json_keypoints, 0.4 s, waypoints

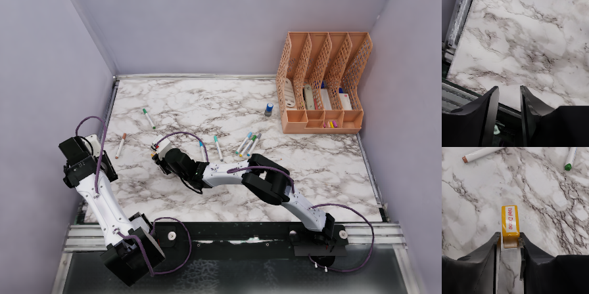R 284 279 63, 58 74 -33, 79 -62 1, 19. L 167 423 153, 45 22 -87, 45 -89 0, 25. Camera -160 44 959, 48 -1 -88, -1 -100 0
{"right": {"points": [213.5, 189.5, 102.6, 268.3, 290.7, 63.1, 299.1, 266.6, 63.6]}, "left": {"points": [113.2, 396.3, 256.3, 177.2, 402.8, 152.6, 156.9, 443.1, 152.4]}}

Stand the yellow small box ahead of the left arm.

{"right": {"points": [214.0, 189.3, 106.8, 275.4, 286.4, 69.8, 295.4, 270.5, 70.0]}, "left": {"points": [113.0, 395.4, 255.9, 177.4, 402.3, 152.3, 156.6, 443.1, 152.2]}}
